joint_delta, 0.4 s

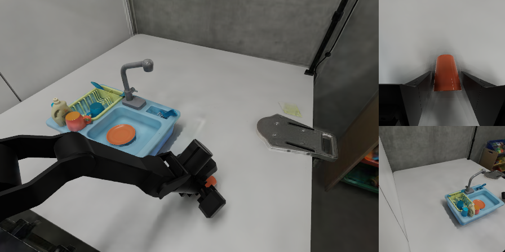R joints -30 151 94 4 0 0, 503 -288 21, 52 -30 -80, -50 -87 0, 49. Camera 206 -359 576, 65 28 -71, 40 -91 1

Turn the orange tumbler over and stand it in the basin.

R501486434593499501501
